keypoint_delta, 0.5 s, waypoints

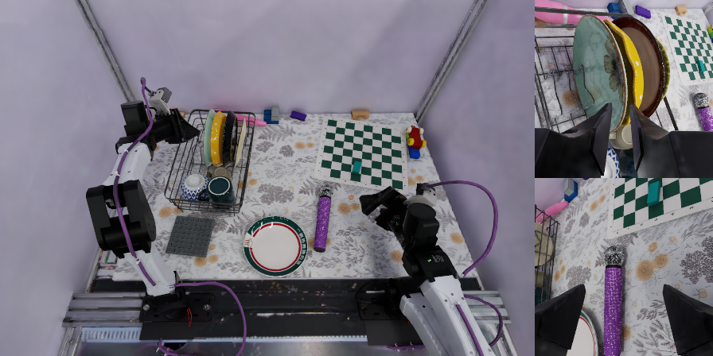R 307 759 434, -7 34 94, 80 59 -15, 86. L -235 698 666, 58 34 74, 79 -47 -40, 19. Camera 917, 0 82 57, 100 0 0

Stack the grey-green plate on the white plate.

L531538519503498497496502501
